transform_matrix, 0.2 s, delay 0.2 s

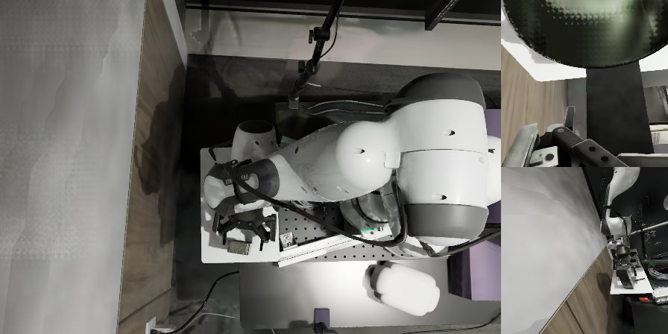R 324 119 122, 7 70 -71, -99 15 5, 86. Camera 307 88 1312, 0 -13 -99, -100 -2 0
matrix: -0.137 -0.988 0.068 0.324 -0.698 0.146 0.701 0.119 -0.703 0.049 -0.710 0.122; gripper: 0.086

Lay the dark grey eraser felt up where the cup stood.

matrix: -0.116 -0.991 0.064 0.329 -0.701 0.127 0.701 0.118 -0.703 0.037 -0.710 0.120; gripper: 0.024
